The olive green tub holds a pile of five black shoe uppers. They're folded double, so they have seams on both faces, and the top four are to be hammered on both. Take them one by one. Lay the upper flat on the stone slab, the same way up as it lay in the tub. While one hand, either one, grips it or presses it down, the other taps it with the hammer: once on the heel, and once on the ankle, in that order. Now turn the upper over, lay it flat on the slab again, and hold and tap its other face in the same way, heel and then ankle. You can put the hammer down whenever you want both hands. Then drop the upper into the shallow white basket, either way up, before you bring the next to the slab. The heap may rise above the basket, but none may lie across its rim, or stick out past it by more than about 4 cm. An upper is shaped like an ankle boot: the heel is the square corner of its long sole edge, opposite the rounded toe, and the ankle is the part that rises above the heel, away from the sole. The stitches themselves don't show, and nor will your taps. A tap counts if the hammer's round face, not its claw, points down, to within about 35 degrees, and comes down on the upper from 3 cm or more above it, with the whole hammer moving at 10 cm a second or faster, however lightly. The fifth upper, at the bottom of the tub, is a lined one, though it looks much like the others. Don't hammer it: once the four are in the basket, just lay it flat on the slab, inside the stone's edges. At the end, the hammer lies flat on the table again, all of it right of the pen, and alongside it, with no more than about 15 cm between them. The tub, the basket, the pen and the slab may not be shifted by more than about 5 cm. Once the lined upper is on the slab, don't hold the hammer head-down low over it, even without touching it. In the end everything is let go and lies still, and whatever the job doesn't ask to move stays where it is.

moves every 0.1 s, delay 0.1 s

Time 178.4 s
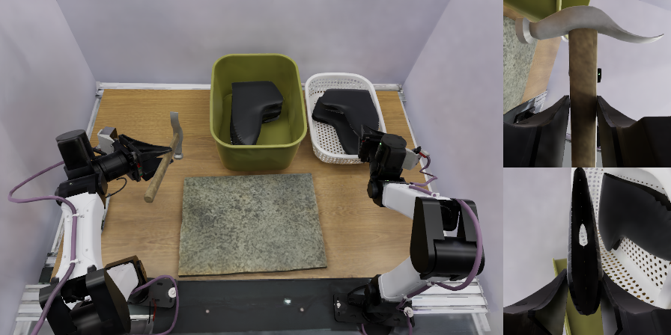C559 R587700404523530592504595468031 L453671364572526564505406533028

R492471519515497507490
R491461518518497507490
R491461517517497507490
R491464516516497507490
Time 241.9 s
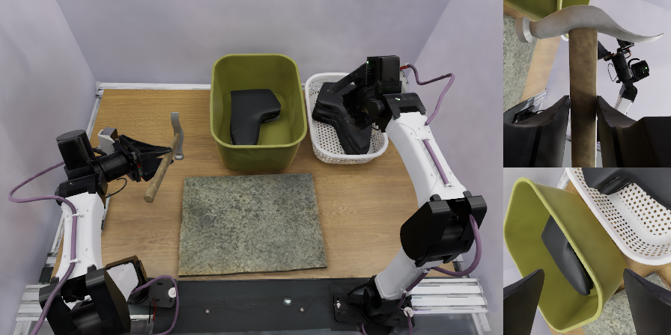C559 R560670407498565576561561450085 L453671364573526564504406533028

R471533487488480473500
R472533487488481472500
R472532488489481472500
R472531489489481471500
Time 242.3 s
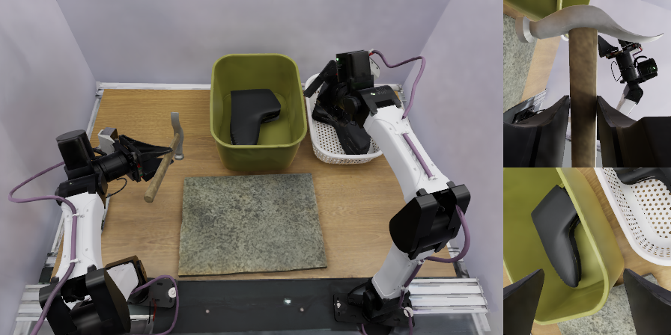C559 R546670408494565576580549465085 L453671364573526564504406533028

R473532489489481471500
R474533489489481470500
R476536488489481471500
R476537488489482471500
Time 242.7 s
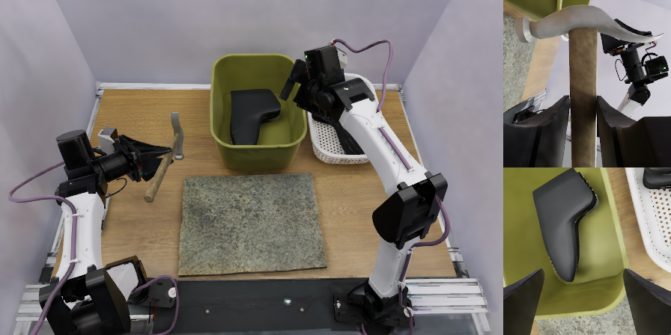C559 R531670409491564576593533483085 L453671364573526564504406533028

R477542488489484473500
R478544489489486474500
R480550489488489476500
R482553490488491478500
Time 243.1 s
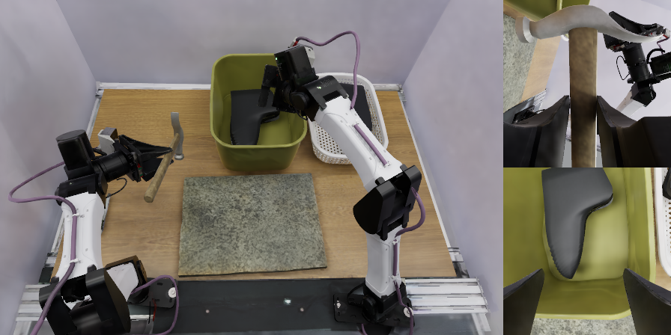C559 R518673409488565575598519499085 L453671364573526564504406533028

R485557490488494481500
R488559489488496483500
R490560489488498485500
R490559491489500487500
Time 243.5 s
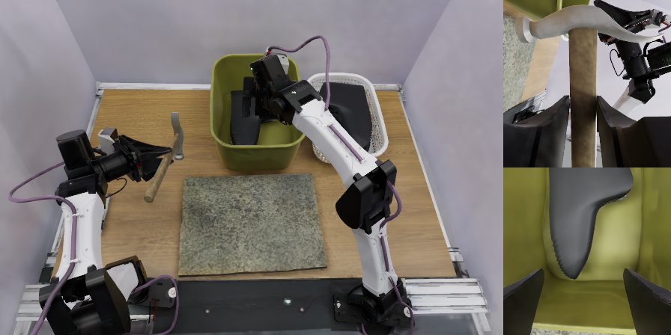C559 R509683409488569571599511506085 L453671364573526564504406533028

R490556493490500489500
R492551493491501490500
R494545494492502491500
R500535494494502492500
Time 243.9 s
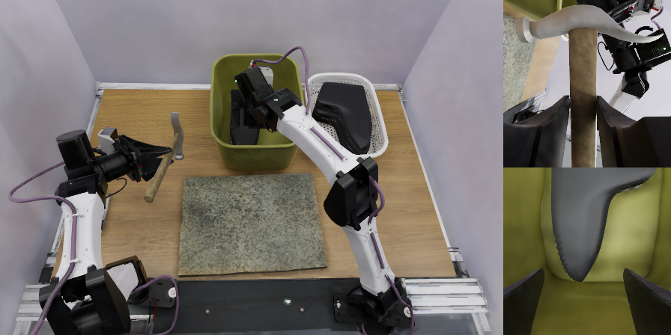C559 R502694409490573568599507508085 L453671364573526564504406533028

R502531494494502492500
R504531493494502492500
R504533493493502492500
R504536493493502491500
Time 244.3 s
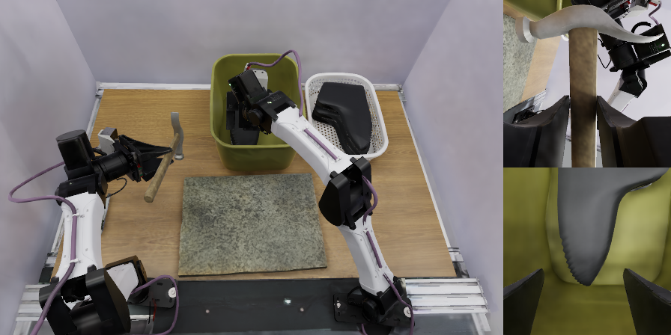C559 R499696409489572568599508508085 L453671364573526564504406533028

R504535493493502491500
R505533492493502491500
R505532492493502491500
R507530492493502491500
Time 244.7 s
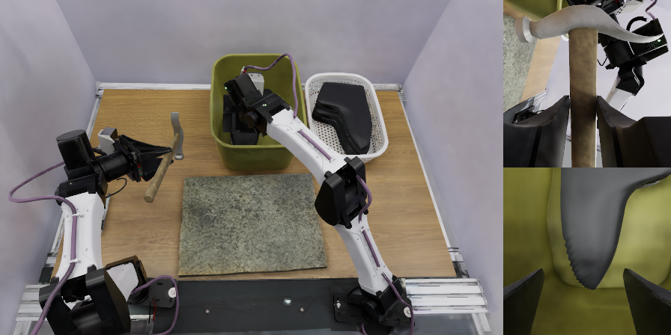C559 R497699410489573567599508507085 L453671364573526564504406533028

R509529492493502491500
R511529490493501490500
R513528490493501490500
R513527490493501490500
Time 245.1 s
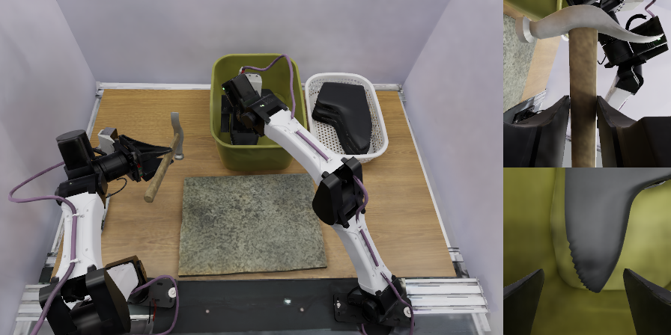C559 R495700410489573568599509507085 L453671364573526564504406533028

R513527490493501490500
R513527490493501490500
R513526490493501491500
R512524489493501491500
R510519490494500493500
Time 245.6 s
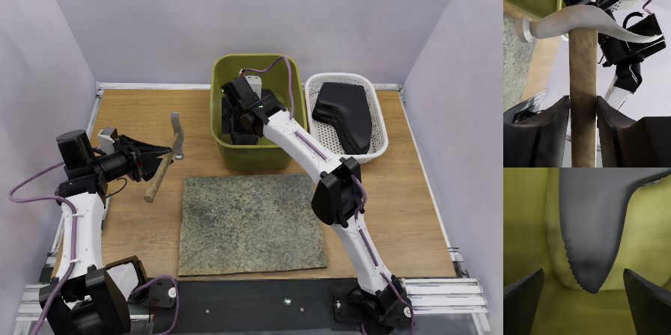C559 R497703410492574567600505506085 L453671364573526564504406533028

R506512493496500495500
R503505496498500498500
hold
R500498501
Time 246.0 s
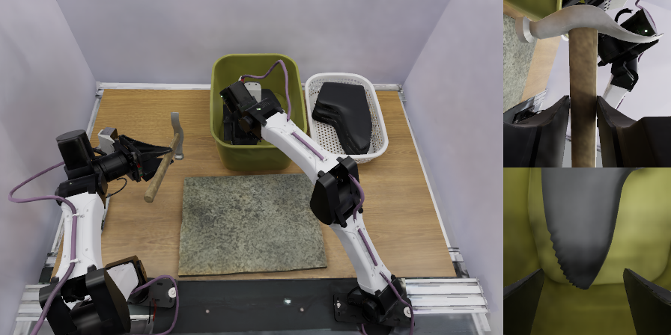C559 R499707407497578563600500505085 L453671364573526564504406533028

R499498501
R499498501
R499496502
R499496502
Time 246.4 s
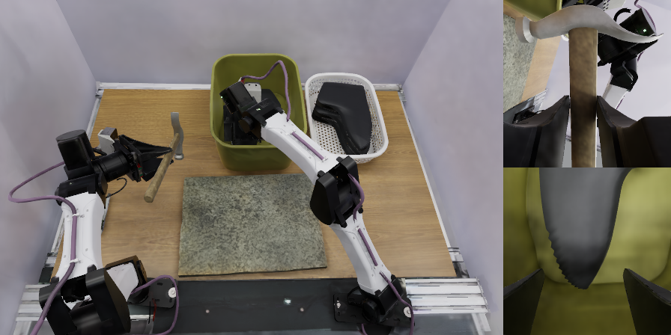C559 R499708407497578562600500505085 L453671364573526564504406533028

R499495502
R499496502
R498495502
R499496502
R499495502
R499495502
R499496501
R499496501
R500496500
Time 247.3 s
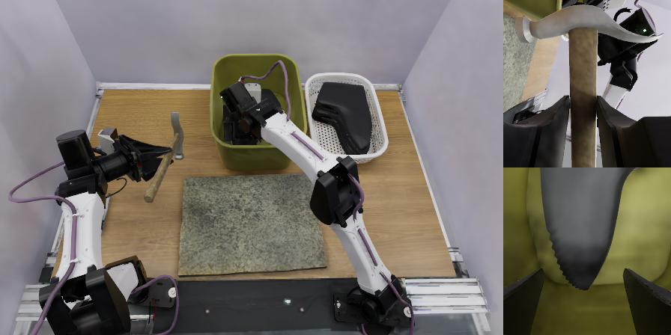C559 R499708407497578563600500505085 L453671364573526564504406533028

R500496500
R500496500
R499505503
R498513506
R498521508500499500500
R498529510
R497534510499498499500
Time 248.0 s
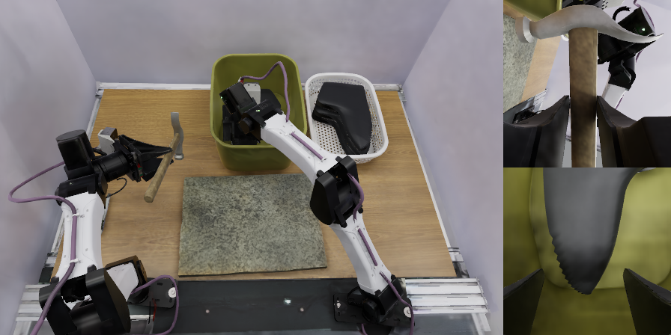C559 R498709408496577564600501506085 L453671364573526564504406533028

R497537511
R499537509498498499500
R500538511497498499500
R502535512496499499500
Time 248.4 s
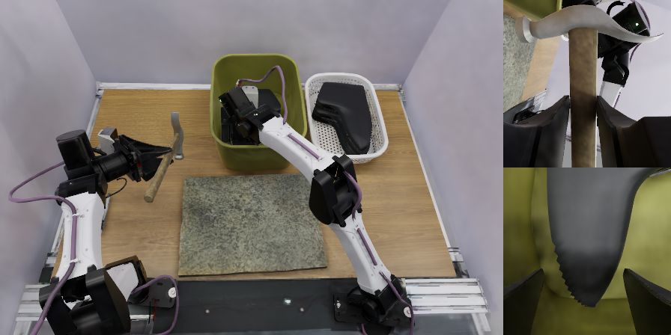C559 R496713410494575565600501507085 L453671364573526564504406533028

R502531514497499499500
R502526512497500499500
R501519512
R499512513
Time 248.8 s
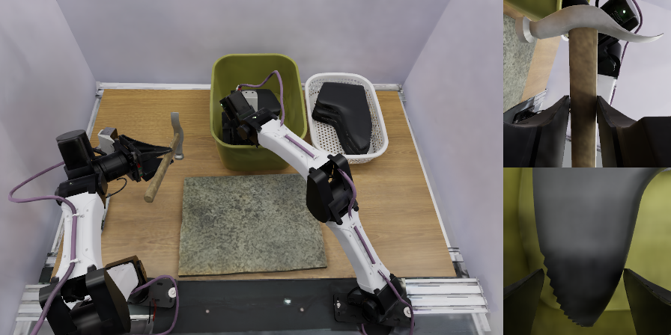C559 R497720412495577564600500507085 L453671364573526564504406533028

R499513513
R500516512
R502519510497499499500
R503519507496499499500
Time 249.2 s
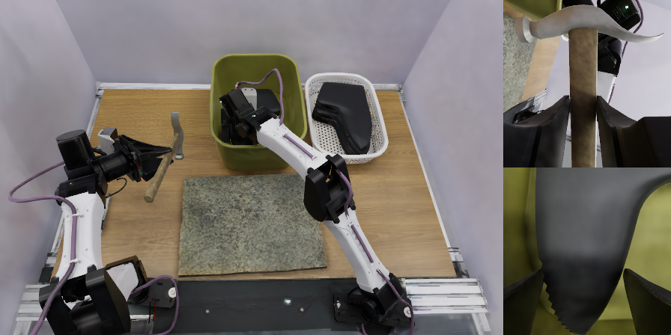C559 R496719415494575566600501507085 L453671364573526564504406533028

R504518504496499499500
R504516501496499499500
R504515501496499499500
R504515501496500499500
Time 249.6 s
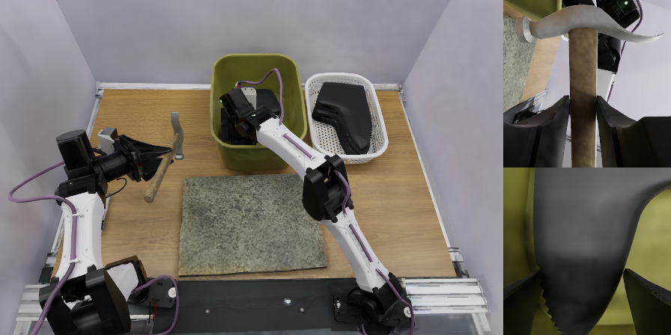C559 R496720417494575565600502508085 L453671364573526564504406533028

R504515501496500499500
R504514501497500499500
R504512500497500499500
R504509499
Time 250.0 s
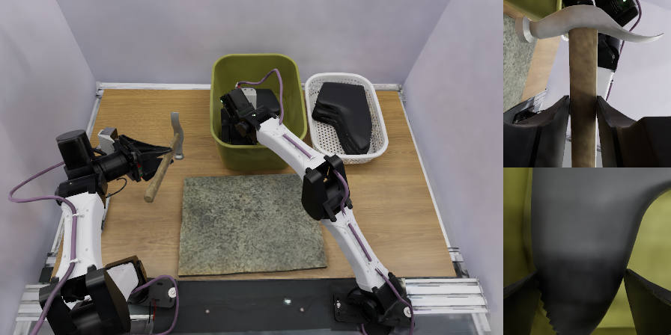C559 R495722417493576564600502508085 L453671364573526564504406533028

R504508499
R504506499
R504503500
R504501500
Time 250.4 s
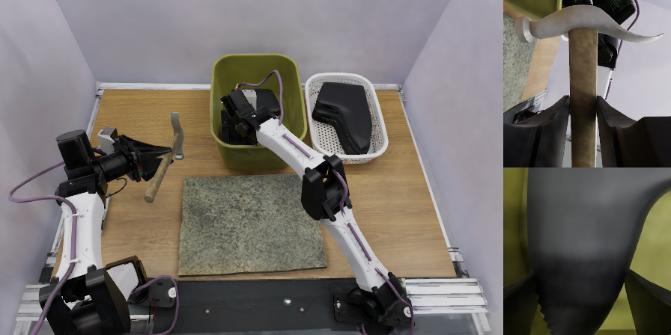C559 R496724417493577563600502509085 L453671364573526564504406533028

R503500500
R502499500
R501497500
R500496500
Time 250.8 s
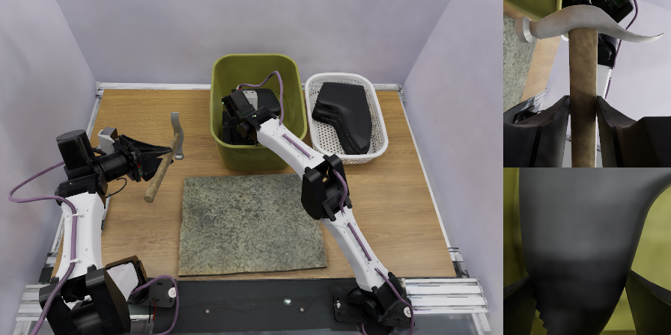C559 R497725417494578562600501508085 L453671364573526564504406533028

R499496501
R499496501
R499496501
R498496500
R499496500
R499496500
R498496500
R499496500
R499496500501500500460
R498496500501500500460
R499497500501500500460
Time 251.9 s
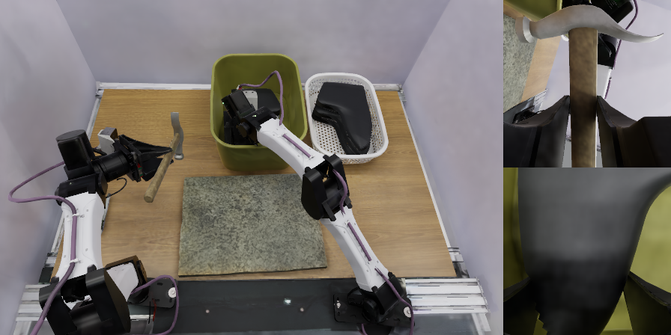C559 R497725417494578562600501508079 L453671364573526564504406533028

R499497500501500500460
R499497500501500500460
R499497500501500500460
R500474500506500500490
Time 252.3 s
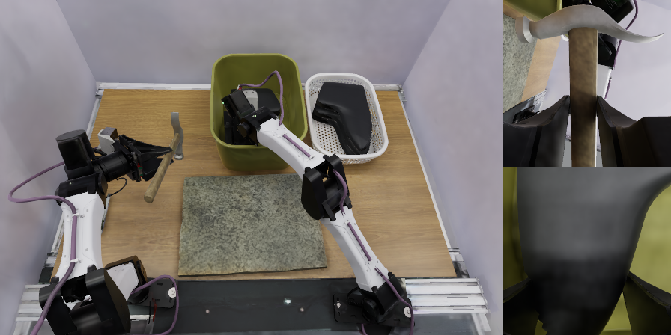C559 R497725417495578562600501508078 L453671364573526564504406533028

R501451500512500501490
R501429500517500502490
R499409502521500503490
R492418508520499506490
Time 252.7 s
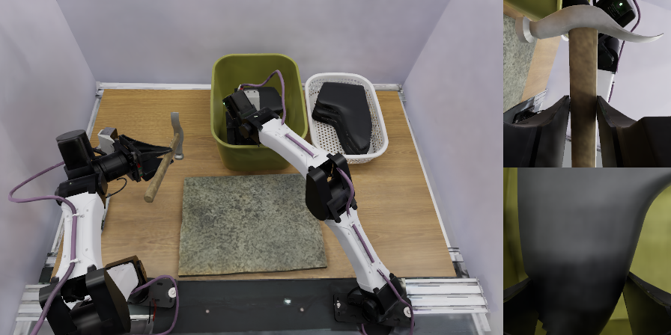C559 R500719415498576565600496507078 L453671364573526564504406533028

R489416509521499507490
R491421506520499505490
R493419504521499504490
R492408503523499505490
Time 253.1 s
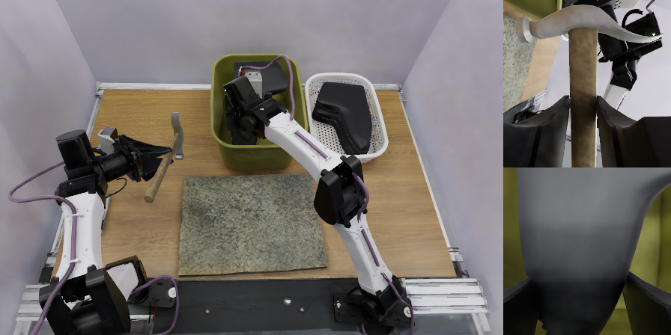C559 R500700416497565576600497507078 L453671364573526564504406533028

R491419503520499506490
R493415497521498507490
R494414492521498508490
R495429492517498507490
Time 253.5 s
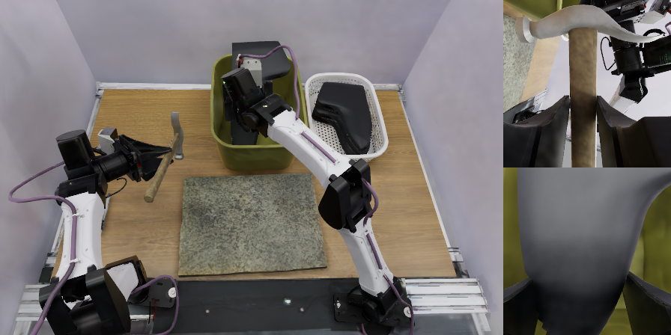C559 R499684415497554584600495507078 L453671364573526564504406533028

R494442482514497507490
R494459474511497507490
R496476465507496505490
R494478461507495506490
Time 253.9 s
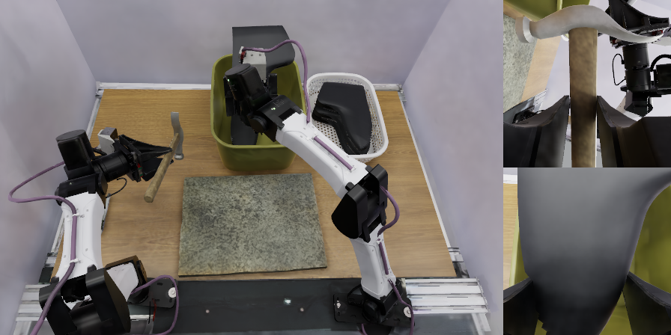C559 R500673409495547588600495508078 L453671364573526564504406533028

R493474462508495507490
R493472463508496509490
R494473464508497509490
R494476464507497509490
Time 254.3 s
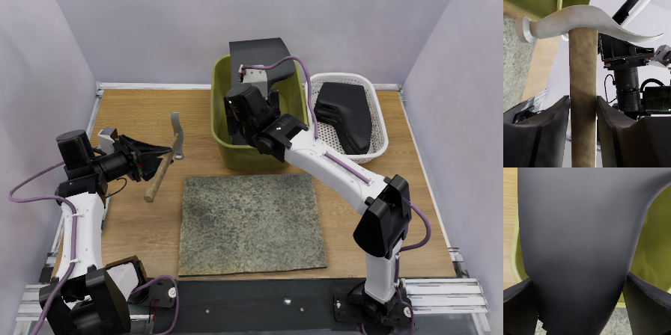C559 R501672395492546588599493513078 L453671364573526564504406533028

R495480463506497508490
R495482463505497508490
R495483462505498508490
R495484462504498509490
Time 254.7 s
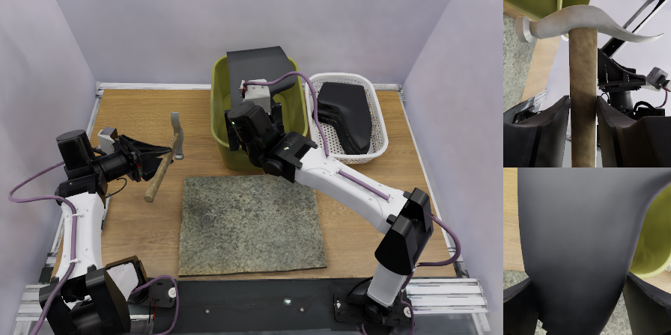C559 R502670383488545589598493517078 L453671364573526564504406533028

R496485462504498509490
R497486462503498508490
R498488461503498508490
R498490461502498507490
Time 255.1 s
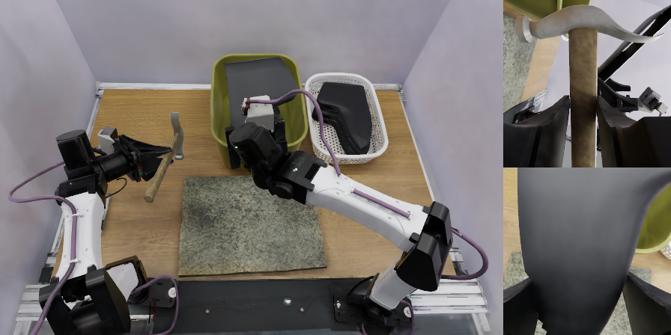C559 R502668370484543589598495520078 L453671364573526564504406533028

R500494459501498505490
R501495459501499504490
R502498459500499504490
R503500459500499503490
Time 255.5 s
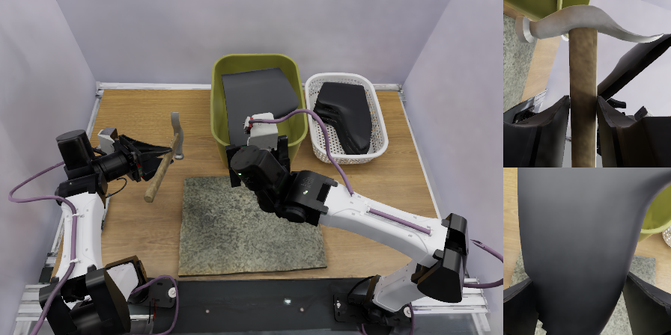C559 R502666357480541589597497523078 L453671364573526564504406533028

R504503460
R505505460498500502490
R505511461497500501490
R506516462496500500490
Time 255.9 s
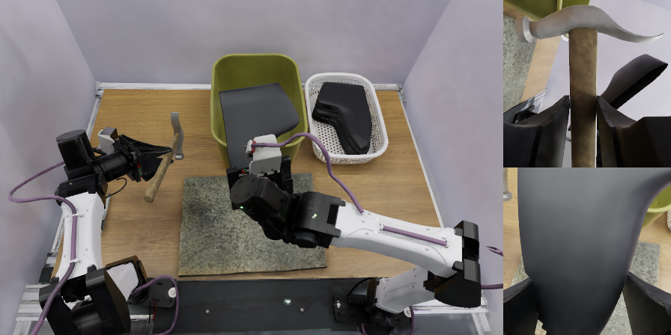C559 R502666345476540588596499527078 L453671364573526564504406533028

R507522464495500500490
R507526466494500499490
R506530470493501499490
R506533472493501499490
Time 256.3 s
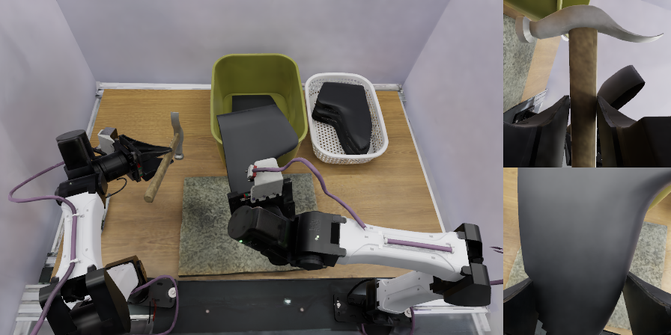C559 R503672333474545585595499530078 L453671364573526564504406533028

R505536476492501499490
R505540478491501498490
R503541482490501498490
R501543482488500498490
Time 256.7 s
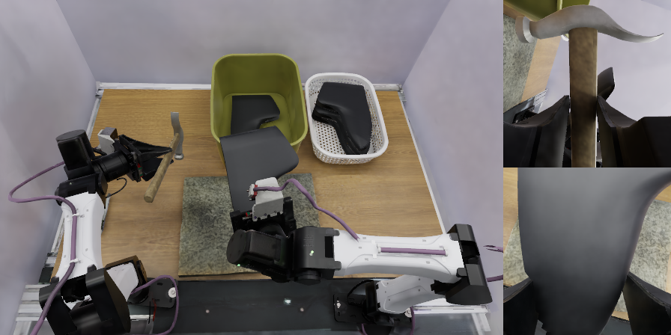C559 R505682327475550583596499530078 L453671364573526564504406533028

R499547481487499498490
R497549480487498497490
R495551480487498497490
R492551480486498498490
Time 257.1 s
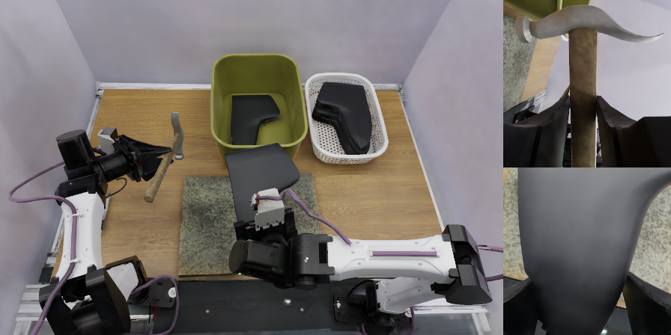C559 R507693323477558578596498529078 L453671364573526564504406533028

R491551480486498499490
R491550480486498499490
R491548481488498500490
R491546483489498500490
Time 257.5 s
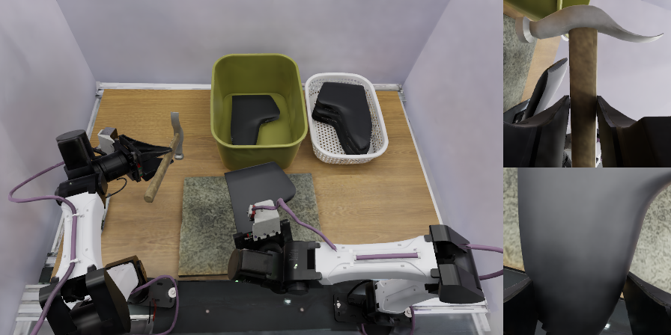C559 R507706319478567571595498531078 L453671364573526564504406533028

R492535486491499501490
R491530488493499501490
R491526491494499502490
R492527492495500501490
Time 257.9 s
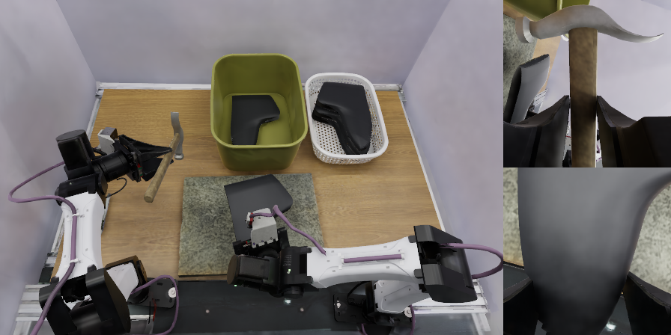C559 R507715317478571567595499532078 L453671364573526564504406533028

R495524492495500500490
R495521493496500500490
R495518494497500501490
R496519495497500501490
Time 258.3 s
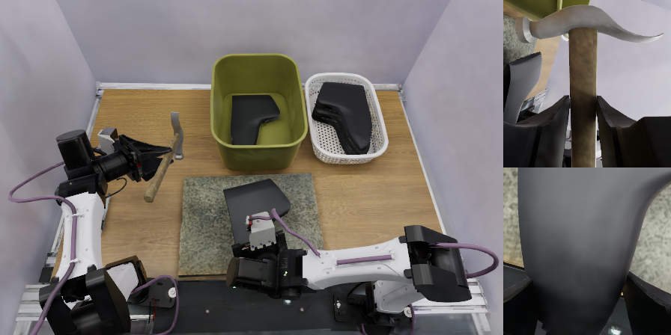C559 R506719316478572566595500532078 L453671364573526564504406533028

R496520495497499500490
R496520495497499500490
R496520495497499500490
R496517495497500499490
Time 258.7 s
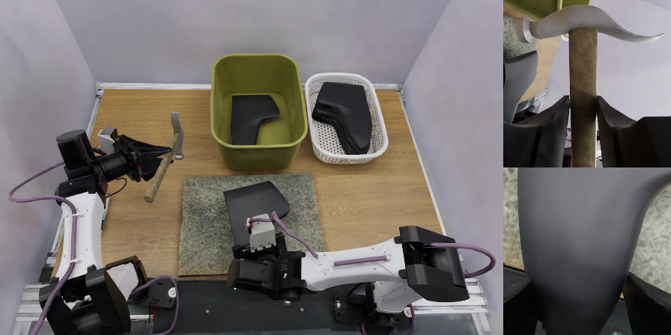C559 R506722316477572566595501532078 L453671364573526564504406533028

R497514495497500499490
R497511495497500499490
R497509495
R497508495
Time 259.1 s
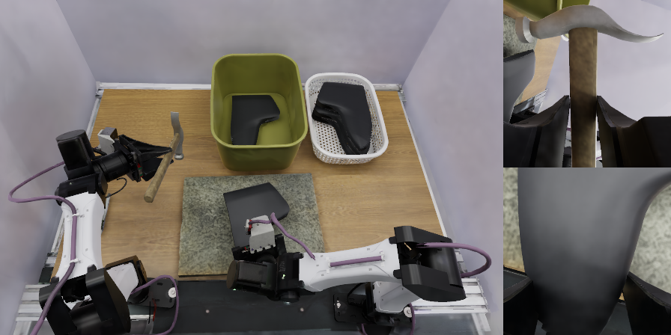C559 R506724316478572566595501532078 L453671364573526564504406533028

R497508495
R497508496
R498505496
R498502497
R498500499
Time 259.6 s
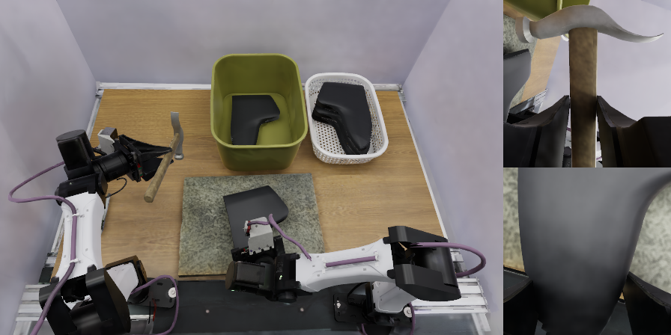C559 R506726315478574564595501531078 L453671364573526564504406533028

R499499500
hold
hold
hold
R500499501501500500514
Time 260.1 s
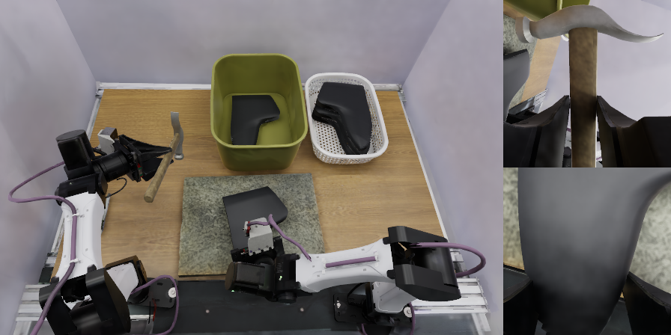C559 R505726315478574564595501532078 L453671364573526564504406533028

R500499501501499500509
R500499501501499500508
hold
hold
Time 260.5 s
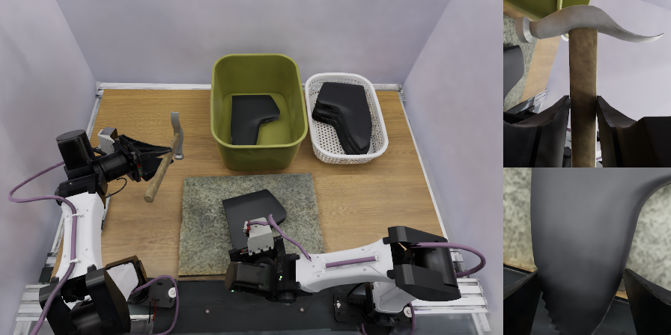C559 R505726315477574564595502532085 L453671364573526564504406533028

R502500500
R502500500
R507496489506495495500
R512491478511490491500
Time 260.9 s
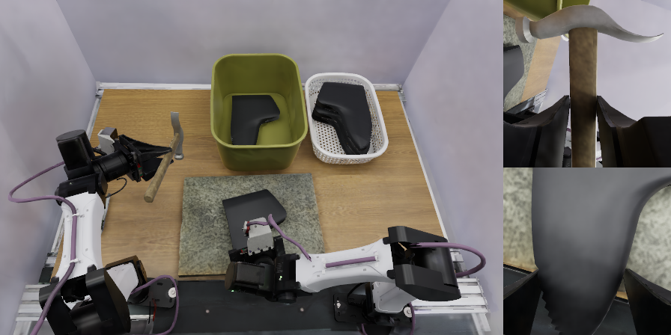C559 R505726315477573564595502532085 L453671364573526564504406533028

R516488469515486486500
R522486469518486484500
R522486479520487483500
R519485485521488484500
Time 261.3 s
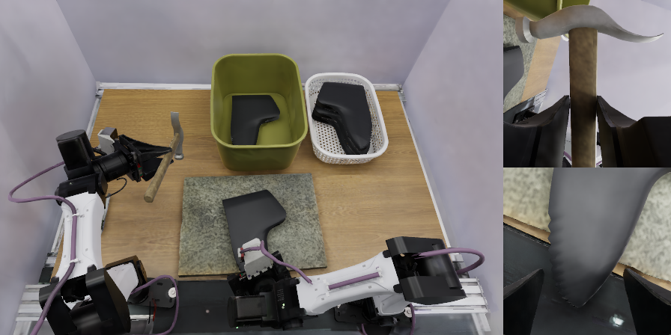C559 R507724304473568568587487548085 L453671364573526564504406533028

R514486490521488484470
R511489492521488484470
R510491494522487483478
R509491495522486483500
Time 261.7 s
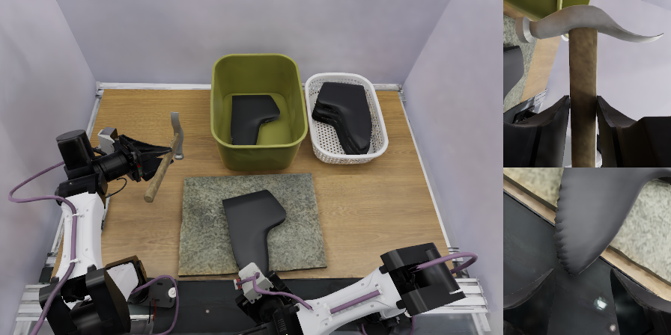C559 R510722298470559575576468556057 L453671364573526564504406533028

R507490496523485483500
R505490496523485483500
R504490496523484483500
R503490496523484482500
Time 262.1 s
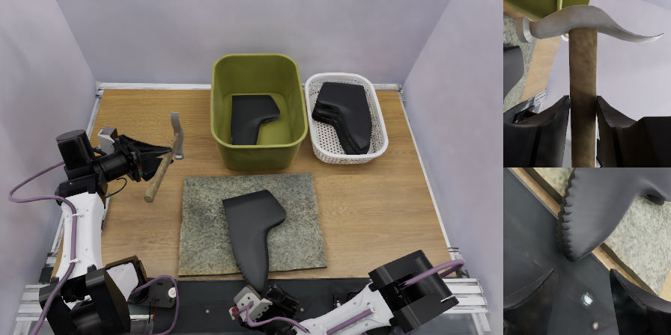C559 R511721294465549580561447559056 L453671364573526564504406533028

R503490496523484482500
R503491497523484482500
R503493498524484482500
R504495499524483482500
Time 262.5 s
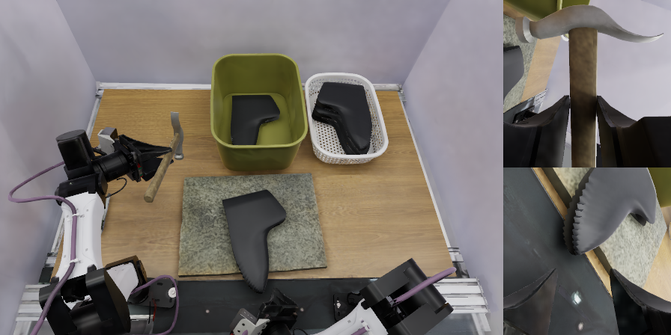C559 R511720291457540581543430557056 L453671364573526564504406533028

R505498501525483481500
R504500502524483482500
R501501502523483483500
R499502502522484484500
